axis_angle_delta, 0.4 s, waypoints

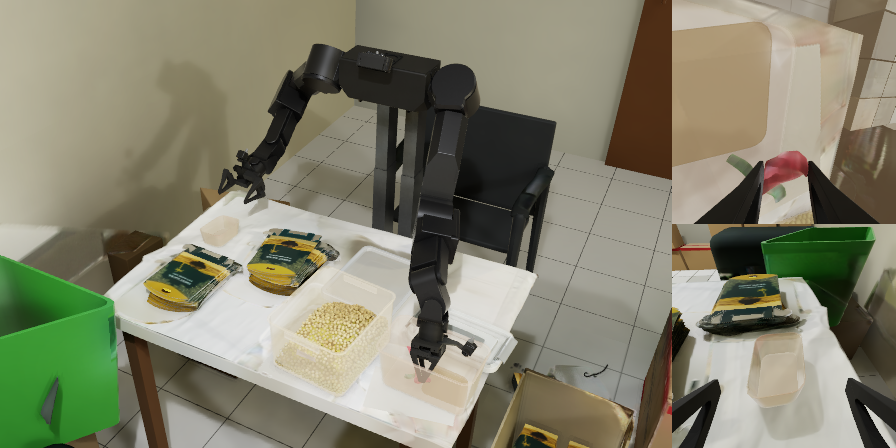R 240 -397 109, 95 -8 -32, -9 -100 0, 99. L 612 388 60, 42 7 -91, 90 9 42, 34. Camera 1718 748 1263, -73 -39 -56, -47 88 0

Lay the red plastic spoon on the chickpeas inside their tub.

right position: 0.0 0.0 0.0; gripper: 10.0
left position: 0.0 2.1 10.8; rotation: -0.09 -0.95 0.30 10.2; gripper: 2.8
